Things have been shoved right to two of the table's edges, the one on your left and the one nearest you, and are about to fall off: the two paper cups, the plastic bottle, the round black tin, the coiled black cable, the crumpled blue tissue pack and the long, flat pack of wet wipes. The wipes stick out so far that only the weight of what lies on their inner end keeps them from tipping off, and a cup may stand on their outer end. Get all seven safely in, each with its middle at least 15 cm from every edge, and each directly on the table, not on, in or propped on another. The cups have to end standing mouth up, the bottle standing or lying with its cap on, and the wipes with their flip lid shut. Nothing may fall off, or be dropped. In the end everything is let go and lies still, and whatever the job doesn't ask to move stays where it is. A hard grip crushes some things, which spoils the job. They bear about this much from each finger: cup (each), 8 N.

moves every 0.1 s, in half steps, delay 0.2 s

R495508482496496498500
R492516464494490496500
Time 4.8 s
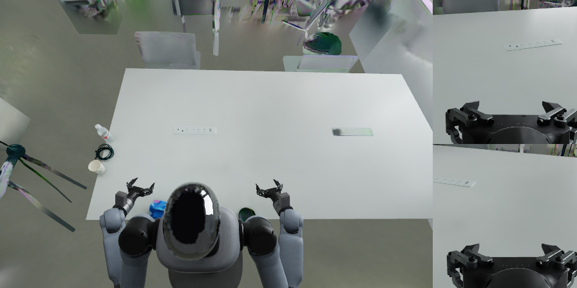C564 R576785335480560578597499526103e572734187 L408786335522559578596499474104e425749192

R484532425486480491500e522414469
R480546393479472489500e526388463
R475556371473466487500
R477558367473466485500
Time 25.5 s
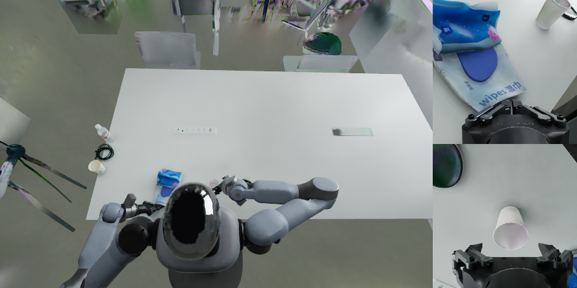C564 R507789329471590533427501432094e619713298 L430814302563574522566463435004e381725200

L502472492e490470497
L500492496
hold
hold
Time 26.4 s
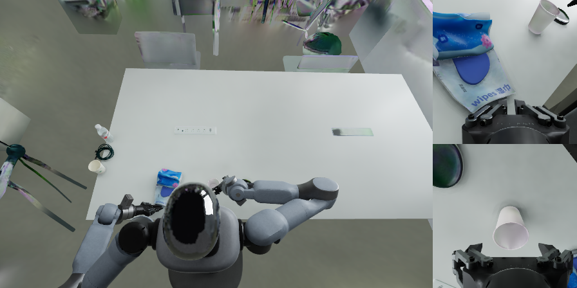C564 R507789329471590533427501432094e619713298 L430804300564574521566462435033e377718202

L509448558511554517540e385460636
L509464556507558520540
L505472558505554520531
L503480556501550520518
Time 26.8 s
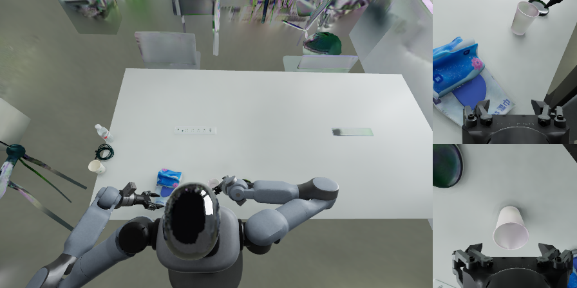C564 R507789329471590533427501432094e619713298 L433794310560580503541473413084e363710223

L503486550499542520508e457422670
L500488548501536518500
L503490552499534518500
L501490560499534522500
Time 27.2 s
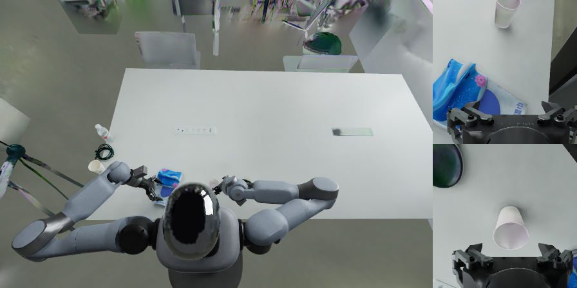C564 R507789329471590533427501432094e619713298 L434790319547587486515477404102e353696258

L502490580498540530500
L505488594496544534500
L507494600494538536500
L505502596494530538500
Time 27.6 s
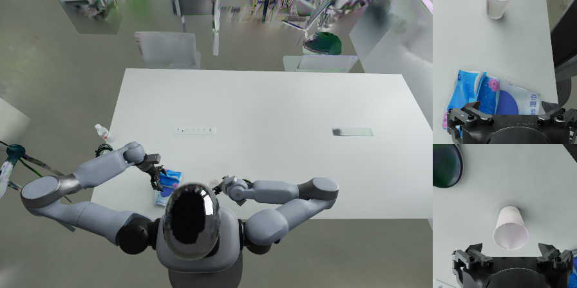C564 R507789329471590533427501432094e619713298 L436788334523594473491475404102e362678293

L504512580496520532500
L501516566497514526500e611466592
L496518542497508520500e587472562
L496510532499504514500
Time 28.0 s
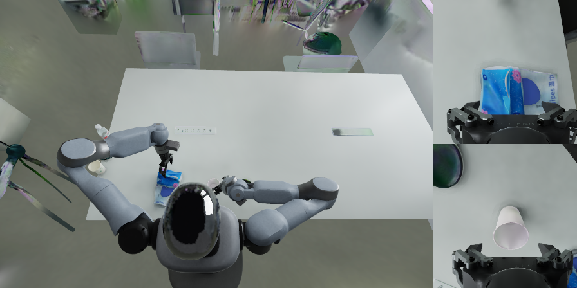C564 R507789329471590533427501432094e619713298 L438790349497594467481467408102e383668320

L495504516498500506500
L496502504e512494505
Le506492502
L498500504
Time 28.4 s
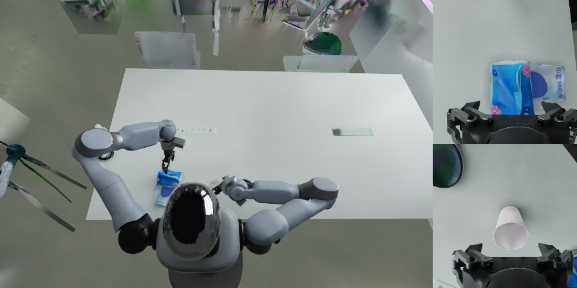C564 R507789329471590533427501432094e619713298 L438791352491594466481465408102e392666327

L498500504
hold
hold
hold
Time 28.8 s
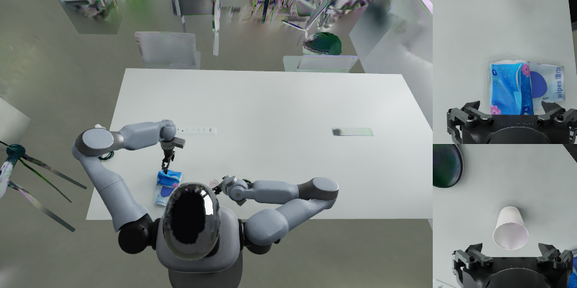C564 R507789329471590533427501432094e619713298 L438791353490594466481465408102e393666328

L500516494
L499532488
L497552476
L494564470e509520514
L493558472e513514513
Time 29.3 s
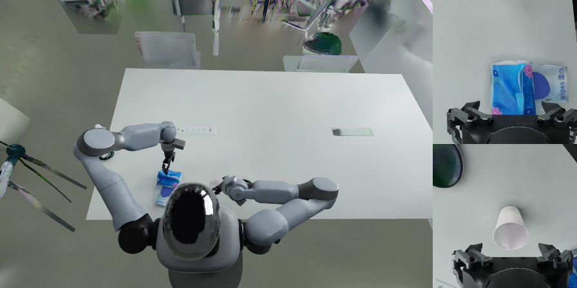C564 R507789329471590533427501432094e619713298 L438797351490594467481466408102e393668329

L495546478
L497530486
L497520488
L500508496e510494503
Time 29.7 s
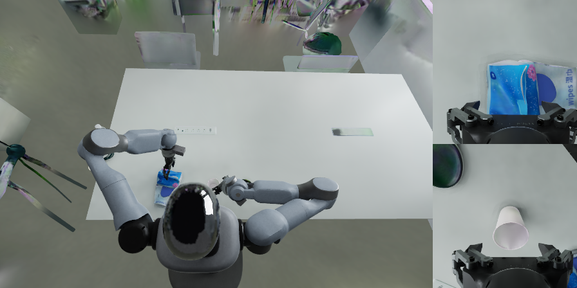C564 R507789329471590533427501432094e619713298 L437807347490594466481465408102e395671331

L500504496e510490503
hold
hold
hold
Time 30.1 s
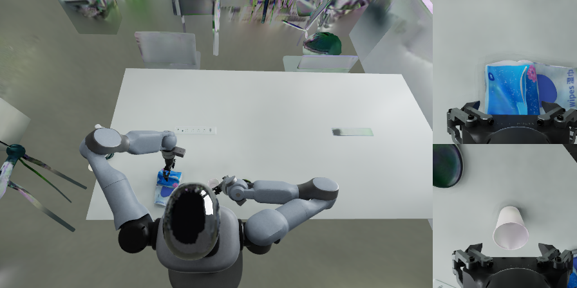C564 R507789329471590533427501432094e619713298 L436808347490594466481465408102e396671331

hold
L500500500500500500460
L500498500500500500460
L500498500500500500465
L500500500500500500484e506492502
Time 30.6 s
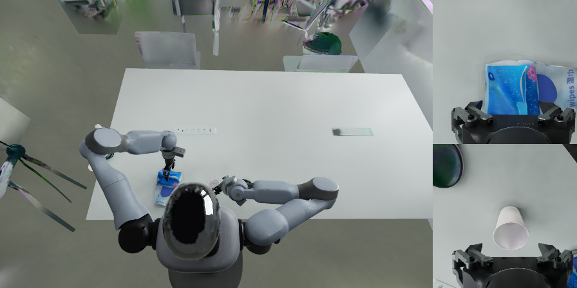C564 R507789329471590533427501432094e619713298 L437808347490594466481465408075e396671331

L500500498500500500493e506492502
L498500500500500500495
L500500500500500500495
L500500500500500500495
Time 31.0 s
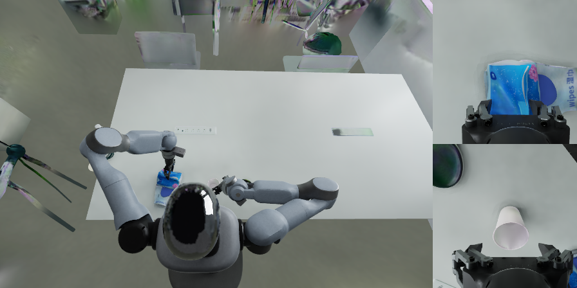C564 R507789329471590533427501432094e619713298 L437807347490594466481465408064e396669331

L496484502502500500505
L494468502
L461456516496500500500
L425454528492500500500
L390478550492496500500
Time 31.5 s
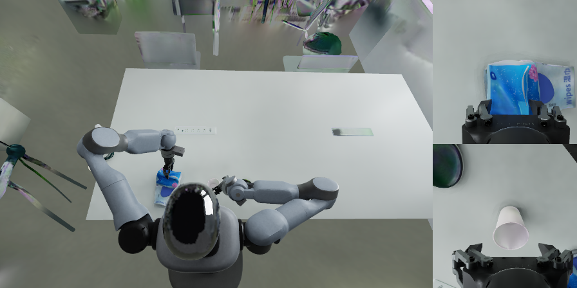C564 R507789329471590533427501432094e619713298 L435803347490594466480465409064e395667330

L379500556492498500500
L379514552490498503500
L388516548490496503500
L408526543494496502500
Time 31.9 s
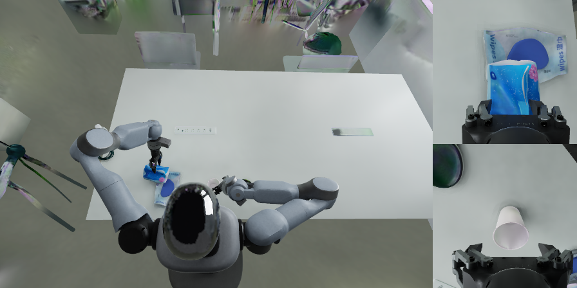C564 R507789329471590533427501432094e619713298 L415800355490591459479458412064e392668328

L420536536496496502500
L455544518e519538523
L480546509e525530523
L498534504
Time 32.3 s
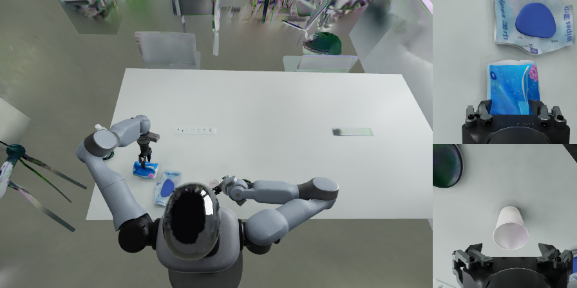C564 R507789329471590533427501432094e619713298 L397807362491589454482453413064e392677331

L498522502
L500510502
L500504502
hold
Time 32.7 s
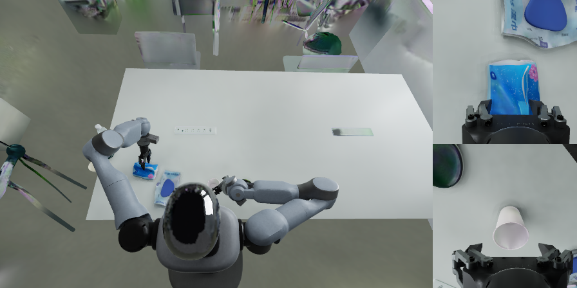C564 R507789329471590533427501432094e619713298 L396812362490588454482453414064e394680333

hold
L502500502500502498531
L502500502500502498531
L502482508500500500523
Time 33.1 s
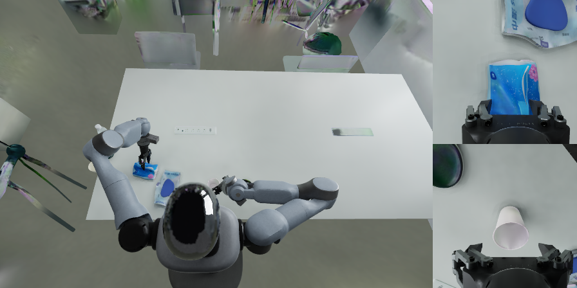C564 R507789329471590533427501432094e619713298 L396812362490588454481453414067e394680333

L505466514500500500507
L481434525504490502500e499456488
L458414530510482503500e485442475
L405436517518466507500
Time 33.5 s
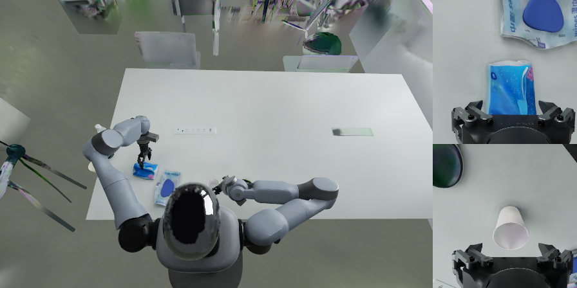C564 R507789329471590533427501432094e619713298 L397807364491588454482453413094e393678332

L378470494522454505500
L358490473522448507500
L367490481524450507500
L369490483526450505500
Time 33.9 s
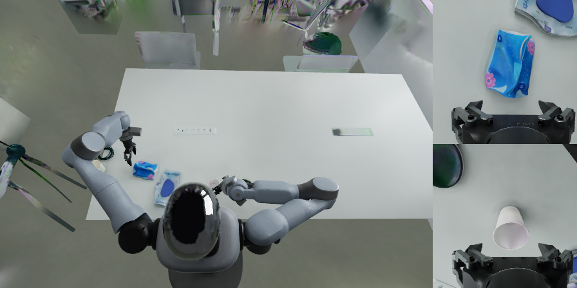C564 R507789329471590533427501432094e619713298 L373797365498594467513467406094e381669319

L365490481524450507500
L363490483524450507500
L365488487526450507500
L381490486522456505500
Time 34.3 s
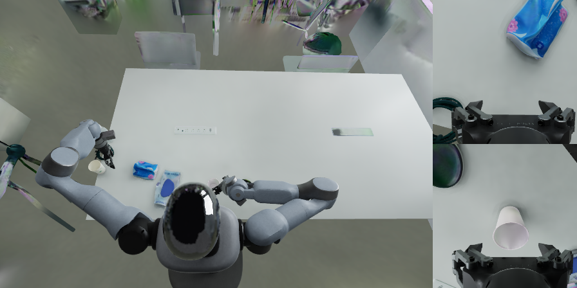C564 R507789329471590533427501432094e619713298 L349795362502598482543483411094e368669304

L401492489518464505500e465528438
L434494495512476503500e476522457
L460496498508486502500
L482494503504494502500
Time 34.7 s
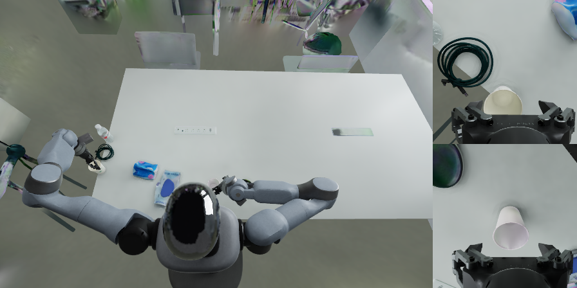C564 R507789329471590533427501432094e619713298 L325794358501600497569497427094e360673290

L494498500
hold
hold
hold
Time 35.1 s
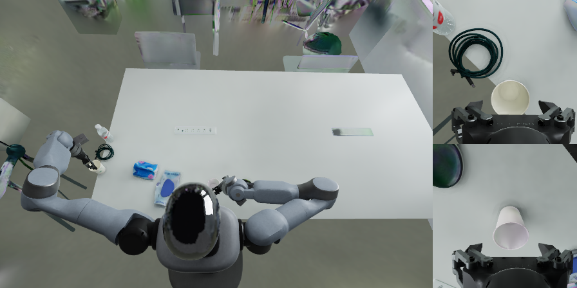C564 R507789329471590533427501432094e619713298 L323793359500600499571499429094e359675289

L500518498
L498534498
L498546496
L498546500
L500532502
L500518502
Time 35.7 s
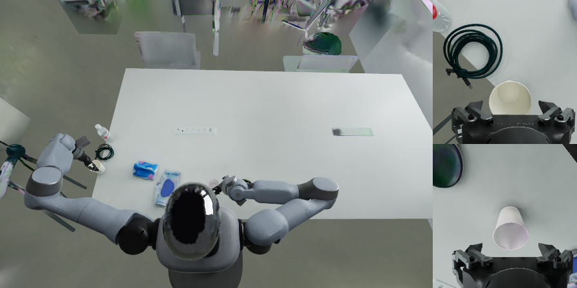C564 R507789329471590533427501432094e619713298 L322802358501600499571499429094e359677290

L498506504
hold
hold
hold
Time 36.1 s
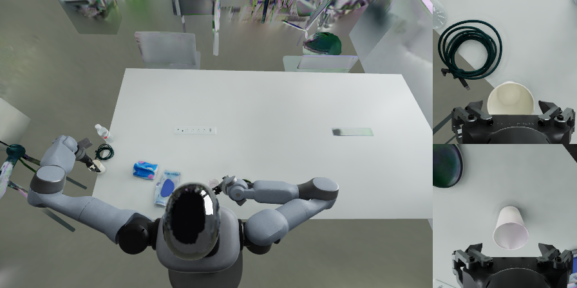C564 R507789329471590533427501432094e619713298 L322804358501600499571499429094e359679292

hold
hold
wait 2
L500500500502500498477
L500500500502500498477
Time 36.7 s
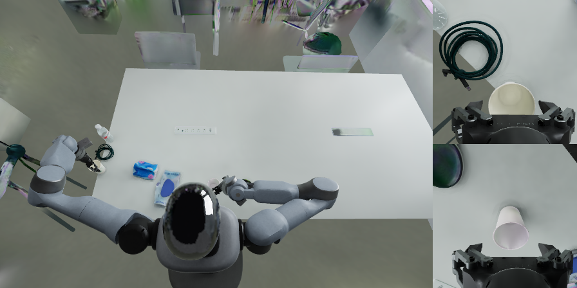C564 R507789329471590533427501432094e619713298 L322804359501600499571499429094e359679292

L500500498500500500483
L500500498500500500495
hold
hold
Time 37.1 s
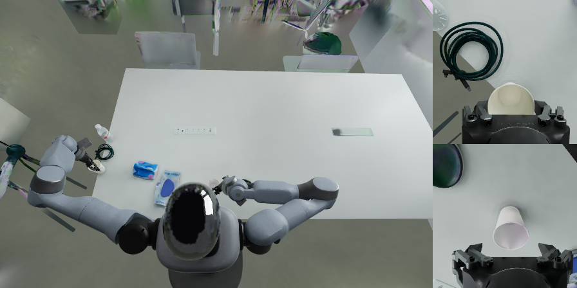C564 R507789329471590533427501432094e619713298 L322804359501600500570499429072e359679292

L500500498500500500507
L500500498500500500507
L500500500500500500505
hold
hold
